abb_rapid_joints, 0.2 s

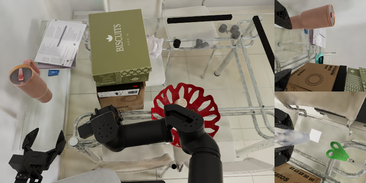R joints -73 -16 103 -104 20 73 81, 390 -43 72, 6 -17 -98, 94 35 0, 36. L joints 46 8 9 -148 11 25 -5, 372 236 204, 95 -13 -29, -13 -99 0, 92. Camera 144 -103 1053, 40 -2 -92, -4 -100 0
T_ROB_R: MoveAbsJ [-72.6,-15.9,103.1,-104.1,19.7,73.5,80.9], vmax, fine, tool0;
T_ROB_R: g_MoveTo 36.2;
T_ROB_L: MoveAbsJ [46.4,8.2,8.7,-148.1,11.4,24.7,-4.5], vmax, fine, tool0;
T_ROB_L: g_MoveTo 92.4;

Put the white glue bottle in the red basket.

T_ROB_R: MoveAbsJ [-72.5,-19.2,100.4,-108.1,19.6,75.7,80.7], vmax, fine, tool0;
T_ROB_R: g_MoveTo 20.9;
